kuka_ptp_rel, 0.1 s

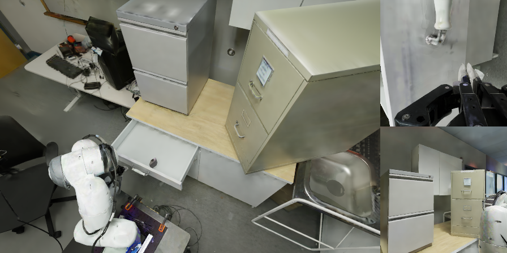R joints 25 24 33 -155 -121 121 76, 318 294 -120, 79 6 -62, -61 -4 -79, 0. Camera 102 -346 1116, 49 28 -82, 50 -87 0

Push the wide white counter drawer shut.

PTP_REL {A1 -0.15, A2 0.06, A3 -0.46, A4 0.38, A5 -0.45, A6 0.33, A7 -0.23}
